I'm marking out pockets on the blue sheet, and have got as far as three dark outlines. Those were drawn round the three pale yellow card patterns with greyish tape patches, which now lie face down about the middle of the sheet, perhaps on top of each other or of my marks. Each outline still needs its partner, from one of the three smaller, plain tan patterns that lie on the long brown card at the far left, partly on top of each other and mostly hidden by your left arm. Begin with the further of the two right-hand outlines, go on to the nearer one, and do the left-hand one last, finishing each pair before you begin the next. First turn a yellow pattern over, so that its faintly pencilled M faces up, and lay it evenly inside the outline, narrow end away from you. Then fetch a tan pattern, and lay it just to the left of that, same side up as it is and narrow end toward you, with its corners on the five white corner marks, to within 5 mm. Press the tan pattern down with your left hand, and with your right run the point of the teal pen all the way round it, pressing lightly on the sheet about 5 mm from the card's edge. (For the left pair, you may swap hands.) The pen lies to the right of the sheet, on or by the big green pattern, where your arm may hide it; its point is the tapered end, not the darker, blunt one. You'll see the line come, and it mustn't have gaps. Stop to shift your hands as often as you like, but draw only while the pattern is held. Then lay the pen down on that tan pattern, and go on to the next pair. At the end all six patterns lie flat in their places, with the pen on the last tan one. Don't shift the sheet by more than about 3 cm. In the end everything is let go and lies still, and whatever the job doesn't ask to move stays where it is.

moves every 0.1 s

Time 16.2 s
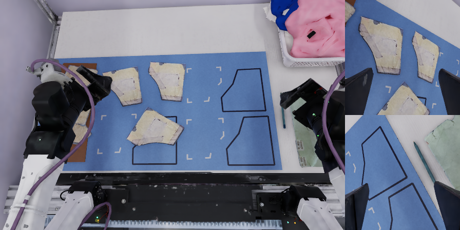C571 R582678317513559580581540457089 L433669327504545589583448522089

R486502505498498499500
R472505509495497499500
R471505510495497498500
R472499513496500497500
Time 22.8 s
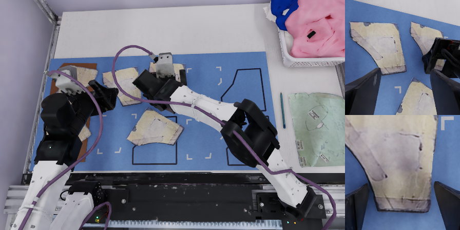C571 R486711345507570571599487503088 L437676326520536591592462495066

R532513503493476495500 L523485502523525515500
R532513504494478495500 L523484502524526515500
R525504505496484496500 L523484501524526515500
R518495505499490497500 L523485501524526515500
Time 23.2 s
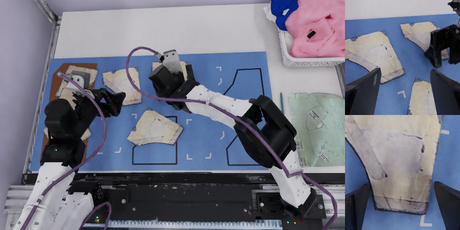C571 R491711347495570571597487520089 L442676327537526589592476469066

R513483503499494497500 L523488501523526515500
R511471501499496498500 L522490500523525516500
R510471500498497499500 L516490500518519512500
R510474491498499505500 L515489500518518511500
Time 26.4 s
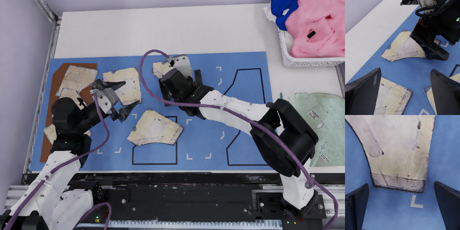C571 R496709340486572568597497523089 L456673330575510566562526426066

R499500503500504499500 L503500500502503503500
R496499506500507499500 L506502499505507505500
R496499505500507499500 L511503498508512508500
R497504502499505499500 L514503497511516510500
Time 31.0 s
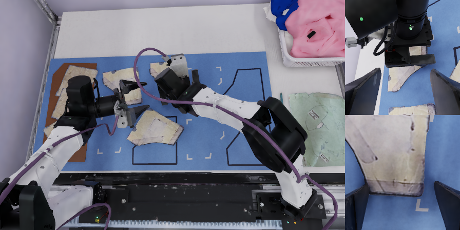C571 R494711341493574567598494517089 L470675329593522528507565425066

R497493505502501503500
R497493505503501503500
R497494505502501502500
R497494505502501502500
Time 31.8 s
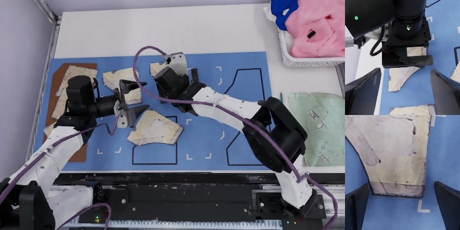C571 R493710342492573568599496517089 L470674329593522528507566425066

hold
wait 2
R499499498501500500500
R498498495501499501500
R498499495
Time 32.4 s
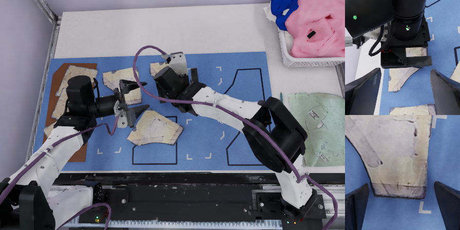C571 R492709342491572569599497516089 L470674329593522528507566425066

R500499495
R502500494
R503501494
R504501494
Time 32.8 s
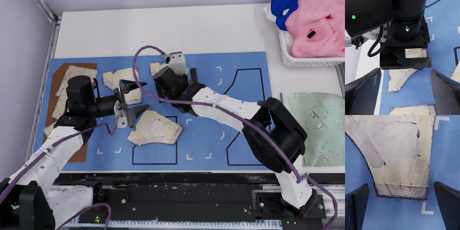C571 R492709342490572569599498516089 L470674329593522528507566425066

R504501494
R503503494
R502502497500500499500
R500501499
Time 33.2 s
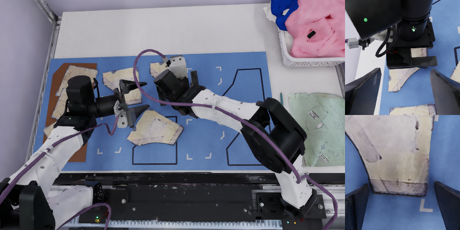C571 R493711341491573568598496517089 L470674329593522528507566425066

R500502500
R500505500500500500500
R501507500
R501505500
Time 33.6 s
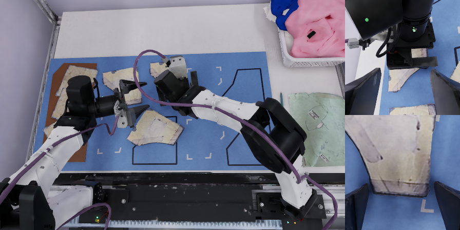C571 R492712341491572568598497517089 L470674329593522528507566425066

R501505500
R502506500
R502505500
R502505500
R502505500
R502505500
R501505499
R501505499
R501505499
R501505499
R501504499
R501504499
R501504499
R501504499
R501504499
R501504499
R501504499
R501504499
R501504499
R501504499
R501504499499500499494
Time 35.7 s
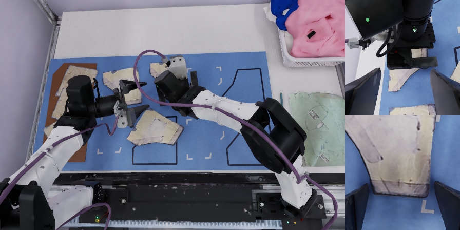C571 R492712341490572569598497517088 L470674329593522528507566425066

R501504499499500499494
R501504499499500499489
R502504498499500498489
R502504498499500498489
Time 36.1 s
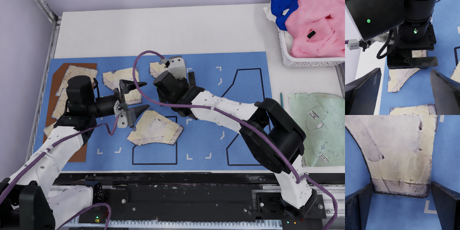C571 R491712341489572569598498518080 L470674329593522528507566425066

R503503498498500498489
R503504498498500498494
R503503498498500498494
R503503498498500498494
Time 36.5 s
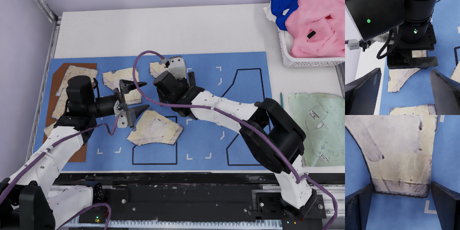C571 R491712341489572569598498518079 L470674329593522528507566425066

R503503498498500498504
R503503498
R504503498
R503503498
R503503498
R503503498
R504504498
R504503498498500498514
R504504498498500498509
R503504498498500498508
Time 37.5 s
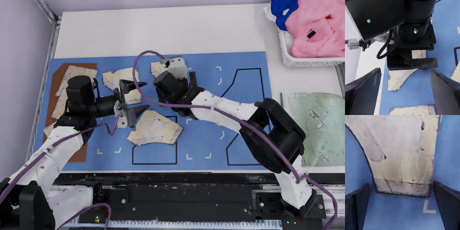C571 R491712341490571569598497517086 L470674329593522528507566425066

R502504497
R502504497
R502504497
R502504497
R503505497497499500500
R503505497497499500494
R503505497497499500494
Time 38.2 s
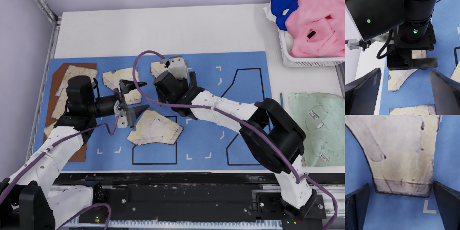C571 R491712341490571569598497517084 L470674329593522528507566425066

R503505497497499500489
R505505497497500499489
R505505496497500499489
R505505496497500499489
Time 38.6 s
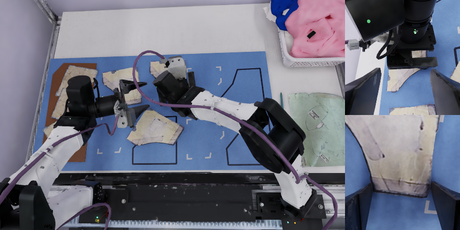C571 R491712341489571569598498518079 L470674329593522528507566425066

R505505496497500499494
R505505497497500499494
R505505497497500499494
R505505496497500499504
R505505496
R505505497
R505505497
R505505497
R505505497
R505505497
R502491504502501501500
R498478510506502504500
R498478510506502504500
R497470512507502504500
R497462513508502505500
R497463513508502505500
R497463513508502505500
R497463513508502505500
R497463513508502505500
R497463513508502505500
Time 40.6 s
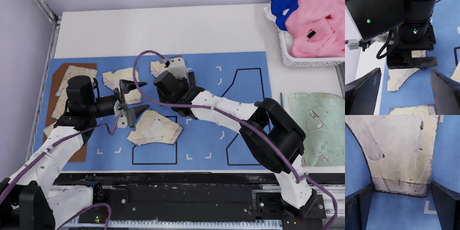C571 R491712341489571569598498517079 L470674329593522528507566425066

R496464512507502505500
R500454508503501506500
R504448502498499506500
R511450490490497506500
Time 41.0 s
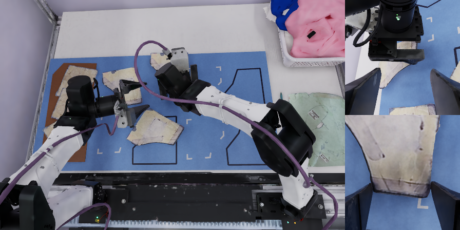C571 R493700343488570571599501516079 L470674329593522528507566425066

R515459478482495506500
R510479476483495504500
R508488468479493504500
R507492462475492505500
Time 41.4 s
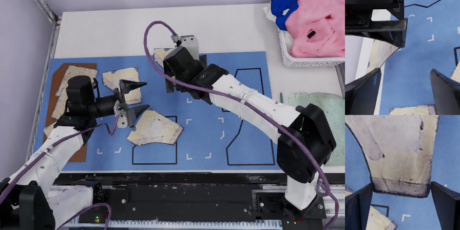C571 R498688339484577561598506518079 L470674329593522528507566425066

R510488457472492506500 L506504499502503501500
R511479456471492508500 L511507498504507502500
R510475455472493508500 L524512500507512504500
R508478454472492508500 L533514502510515505500
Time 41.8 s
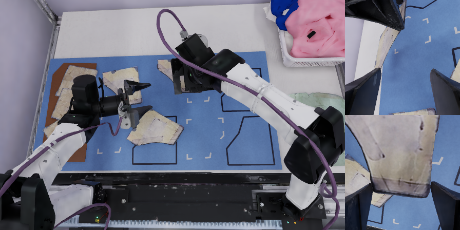C571 R504681331477588542597515520079 L474677329595524522501567426066

R504486459476493506500 L531510503509514504500
R503490460477493506500 L527507504509510503500
R502491463478494505500 L523503506508505501500
R500489467480494506500 L522502506507504501500
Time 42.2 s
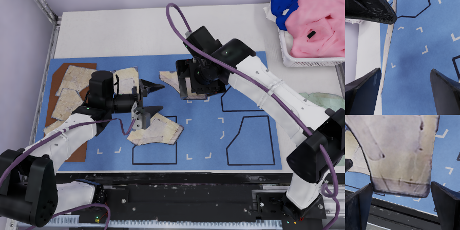C571 R507676323473593525595522520079 L483681330596526513490571430066

R499489472483495505500 L520501506505503500500
R497493475485495505500 L511499506504501500470
R495496477487495504500 L505496506503500499470
R493497479488495504500 L502496503502499499478
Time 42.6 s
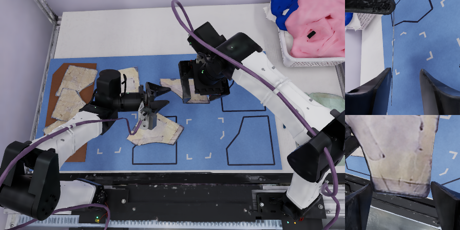C571 R508673318471594515595526519079 L487681331596526512488574434037

R491495482489496504500
R491497484489496504500
R492499484489496503500
R491503485489496503500
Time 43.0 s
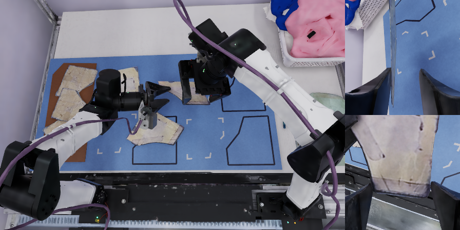C571 R508669316468594512594529519079 L487680332596525513489575434036

R492506488491496502500 L500502498
R492509490492497502500 L500502498
R492510492492497501500 L500502498
R491510493493497501500 L500502498
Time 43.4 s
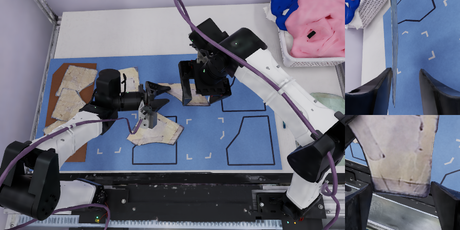C571 R508668315468594509593530519079 L487680332596525513489574434036

R492510493493497501500 L500502498
R492510495494497501500 L500502498
R494509496495498501500 L500502498
R496504497
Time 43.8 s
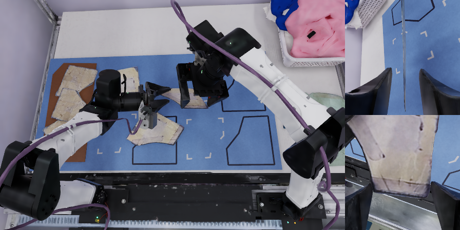C571 R507671314467594503593532519079 L487681331596525513489574433036

R498500498
R499498499
hold
hold
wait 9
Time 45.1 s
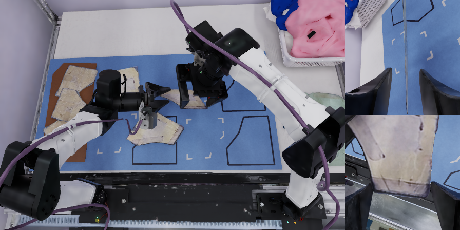C571 R506671313467594502593532519079 L487681331596525513489574433036

R501499501501500500490 L500499500500500500464
L500499500500500500464
L500499500500500500477
hold
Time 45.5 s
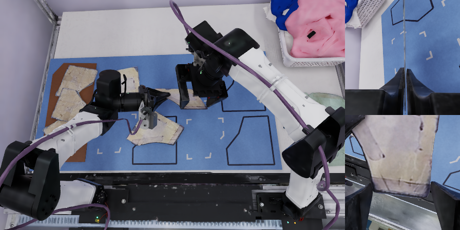C571 R506671313467594503593532520079 L487681331596526513489573433002

hold
hold
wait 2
R500499500500501500514
R500499500500501500510
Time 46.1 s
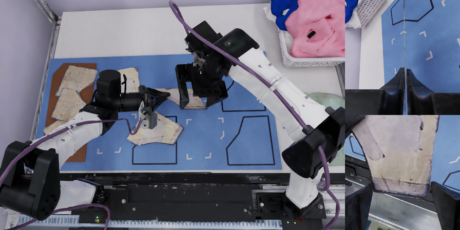C571 R506671313467594503593532520083 L487681331596526513489573433001

R500499500500501500509
hold
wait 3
R503490501
R506479502
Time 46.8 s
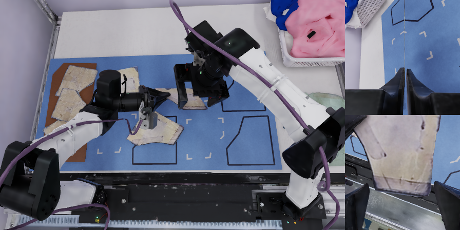C571 R506669313466594503592533520087 L487681331596526513489573433002

R509467510504502500500 L498501498495500500499
R512465517507504499500 L495503496491499500499
R514478515505505496500 L495503495490499499499
R513488517508507494500 L495500497484499498499
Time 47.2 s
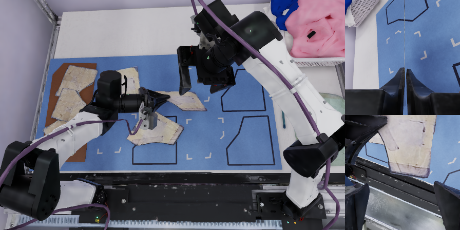C571 R508655318462591516591535521087 L487683330596527511488569429002

R510496518511509493500 L494496500479498497499
R507499522515512494500 L493494503474497497499
R504493525520513496500 L494493505471496497499
R501489527523514498500 L494498504467497497499
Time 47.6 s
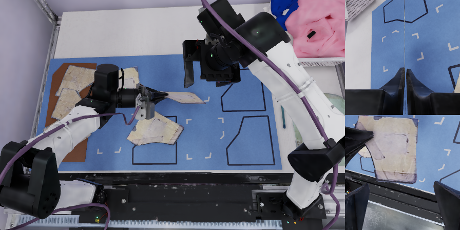C571 R511653322469590530595527515087 L485681331596527509492556418002

R497487529526514499500 L494502502464497498499
R495491531526514499500 L494502502464497498499
R495494532526515498500 L494500501464496497499
R495494534527515499500 L495499500464496497499
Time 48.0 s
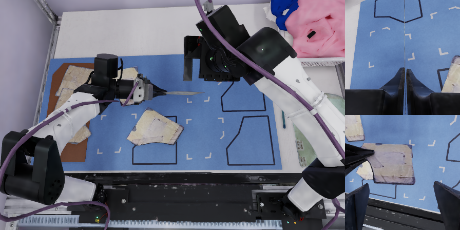C571 R511650327475581552597523510087 L484682334596529505496532405002

R494493535528516499500 L495499501464496497499
R495492534528516500500 L495497502464497497499
R494489534529516500500 L495497502464497496499
R494489534529516500500 L495496501464496496499
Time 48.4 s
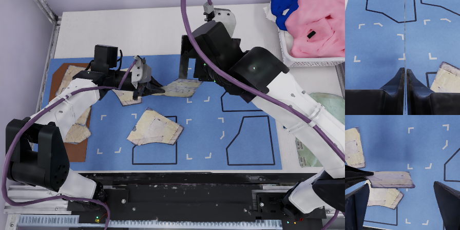C571 R509650332483567572598520504087 L483682335596529501500505400002

R495489533530517500500 L496496500464496496499
R495489532530517501500 L497494501464496496499
R495490531530517501500 L497493503464496496499
R495489529529516501500 L497493503465496495499
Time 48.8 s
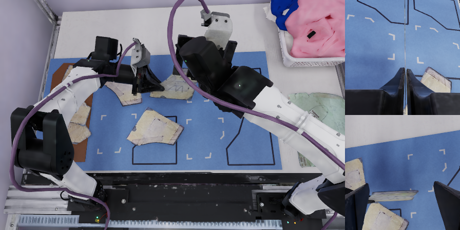C571 R507650339493548587598519497087 L482682336596527498504477403002

R495489527527515500500 L497494501466496495499
R496490521523513500500 L497494499472497496499
R497494517518511500500 L499494499477498496499
R496502513513509499500 L500494499482499496499
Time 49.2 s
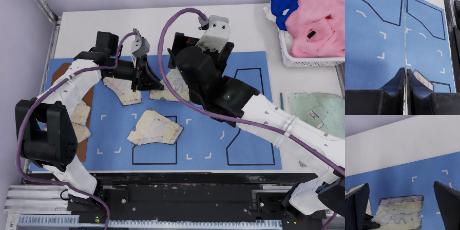C571 R506647344501530595597523491087 L482681336596526495507457410002

R495509510510507498500 L500495500484498496499
R493515509508506497500 L501496501485498496499
R493521507505505495500 L501496502486499496499
R493522507503504495500 L501497503490499496499
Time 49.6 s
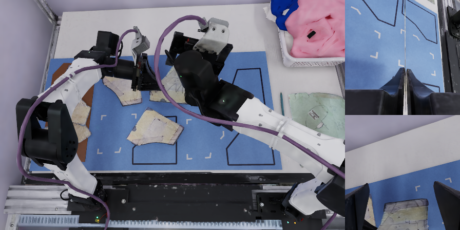C571 R505645345505522597596526489087 L482681335597525494508448415002

R495521505501503495500 L500497503492500496499
R496519504500502495500 L500498501494500496499
R497519503499502495500 L500498502495500496499
R496521502499501494500 L500498502495500496499
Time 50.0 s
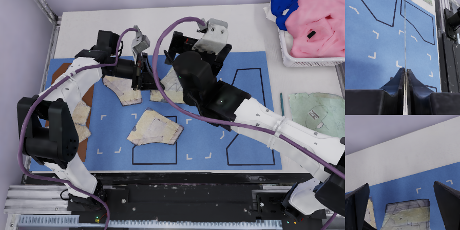C571 R505645346506520598596526489087 L483681334597524493508445417002

R496521502499501494500 L500498503496500497499
R496520502498501495500 L499498503
R497514501498500496500 L498497503
R500505501 L499498501
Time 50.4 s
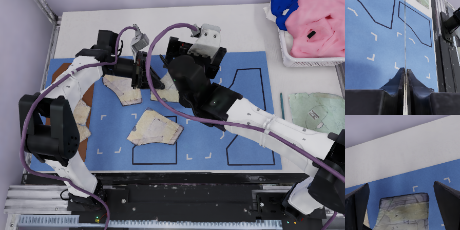C571 R504651346508521597597521488087 L483680335597521493506443418002

R501498500 L499500499
R502497500
R501497500
R501497500
R501497500
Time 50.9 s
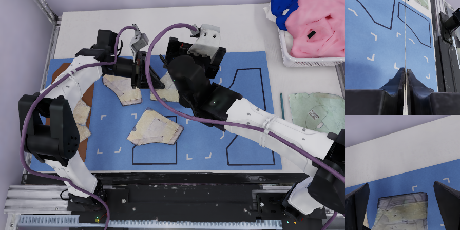C571 R504651346508521597597520488087 L483680335598521493506442419002

R501497500
R501497499
R501497499
R501497499
R501498499
R501498499
R501498499
R501498499
R500498499
R500498499
hold
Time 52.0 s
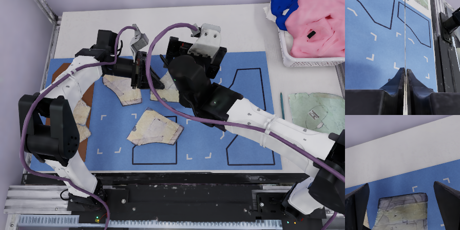C571 R504651346508521597597521488087 L483680335598521493506442419002

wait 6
R499510503
R497518505
R496523507499500500500
R494519507
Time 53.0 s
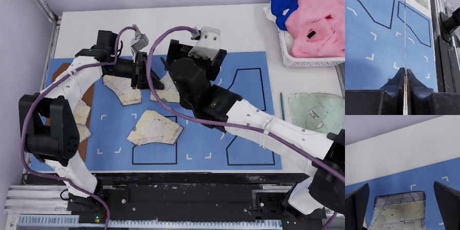C571 R504653346508522597597520488087 L483681335598521493506442419002

R492515506
R492517504
R492518503
R492517503
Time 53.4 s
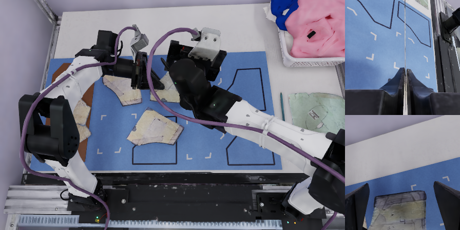C571 R504654346508522597597520488087 L483681335598521493506442419002

R492515504
R493514505
R493514505
R493514504
R492516501
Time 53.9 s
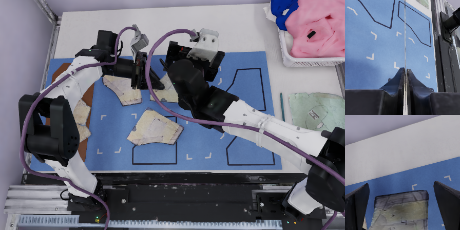C571 R503656347508522597597520487087 L483681335597521493507442419002

R494513498
R496507497
R497503496
R496503495
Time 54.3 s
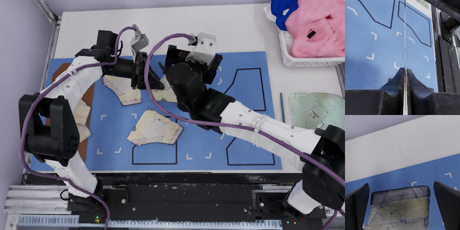C571 R502660346508523597597520488087 L483681335597521493507442419002

R497503495
R498504495
R499503496
R500502497
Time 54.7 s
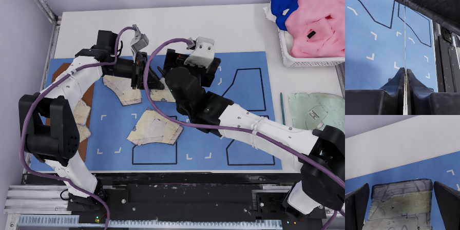C571 R501661345506523597597520489087 L483681335597521493507442419002

hold
R502499500
R502499500
hold
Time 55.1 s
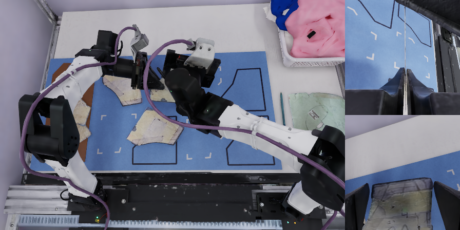C571 R501661345507522597597521488087 L483681335597521493507442419002

hold
hold
hold
hold
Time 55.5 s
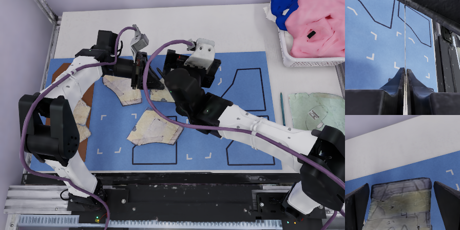C571 R501661344508522597597521487087 L483681335597521493507442419002

R500500500499499500493
R500500500499499500493
R500500500500499500486
R500500500500499499486
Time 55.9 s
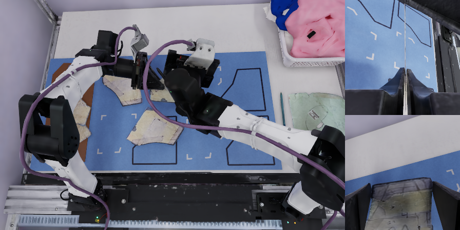C571 R501661344508522597597521487082 L483681335597521493507442419002

R500500500500499499486
R500500500500499499493
R500500500500499500493
R500500500500499500493
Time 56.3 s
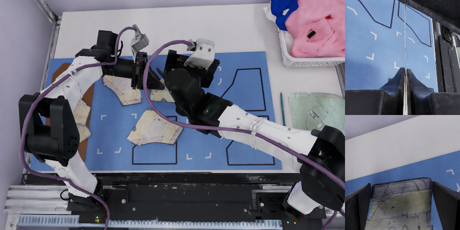C571 R501661344508522597597521487081 L483681335597521493507442419002

hold
hold
hold
L500499501501500499524
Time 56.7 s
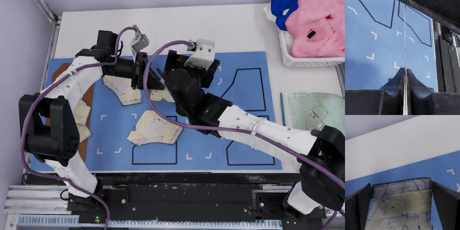C571 R501661344508522597597521488081 L483681335597522493507442419003

L500499501501500499524
L500499501501500499521
R500497500
R500497500
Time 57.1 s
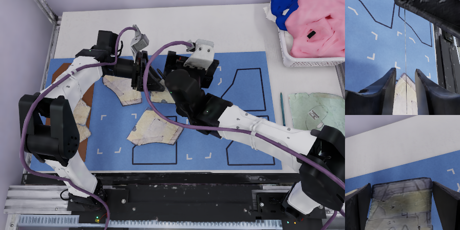C571 R501662344507522597597521489081 L483681335597521493507443418025

R501497500
R501497500
R501497500 L494497500499500500540
R500497500 L488496500499500500540
